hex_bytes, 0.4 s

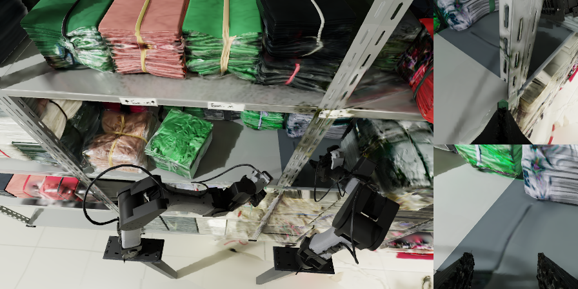R 415 841 485, -42 44 80, 90 7 43, 50. L 182 816 371, 73 41 55, 60 1 -80, 2. Camera 954, 0 83 56, 100 -1 0

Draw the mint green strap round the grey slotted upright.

8057EC91399B82F74F7A181767EA58719852850FFF
